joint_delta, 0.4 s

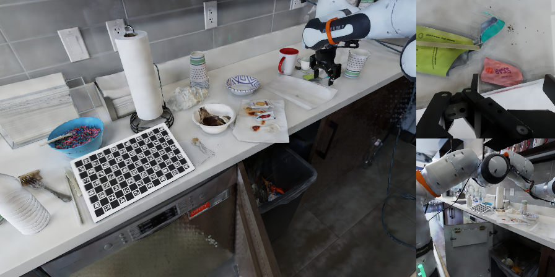R joints -22 57 -5 -53 -10 113 -104, 708 -383 38, -4 -24 -97, -99 12 1, 78. Camera 167 508 525, 66 -37 -65, -52 -85 -5

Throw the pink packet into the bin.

R504505492482489543501500
